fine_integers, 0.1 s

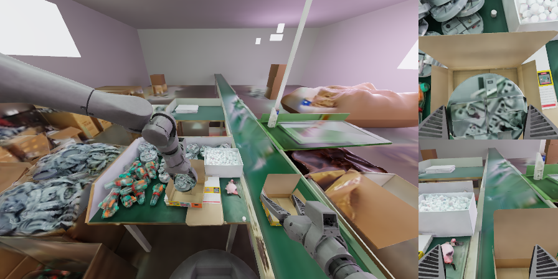R 335 -254 187, 92 1 -40, -1 -100 -4, 119. L 442 146 172, 26 -5 -96, -14 -99 2, 106. Base. Camera 48 25 653, 84 0 -54, 0 -100 0
33484,-25421,18725,-26065,427,-17026,11854,44184,14649,17201,30724,-2066,4080,10587,0,0,0

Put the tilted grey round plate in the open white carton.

33465,-25424,18725,-26067,427,-17025,11853,44135,14491,15964,30797,-1901,3963,9963,-10,5,-3
